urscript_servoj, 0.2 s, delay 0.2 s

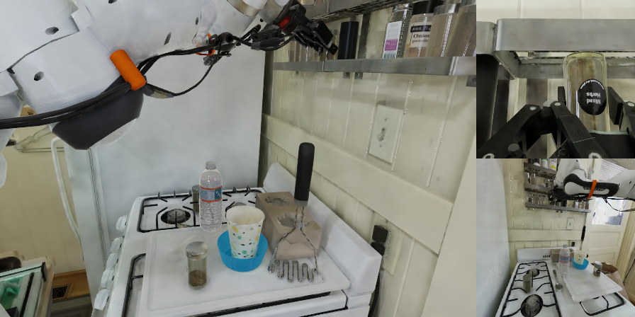R joints 131 -59 -78 -81 -106 114 53, 825 49 557, 84 -16 -51, 18 98 0, 42. Camera 266 -540 513, 44 84 -32, 89 -45 3
servoj([2.2805, -1.0317, -1.3639, -1.4101, -1.8454, 1.9933, 0.9212])
rq_move(131)

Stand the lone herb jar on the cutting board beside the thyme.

servoj([2.2331, -1.0216, -1.3501, -1.4746, -1.8835, 2.0167, 0.9681])
rq_move(249)
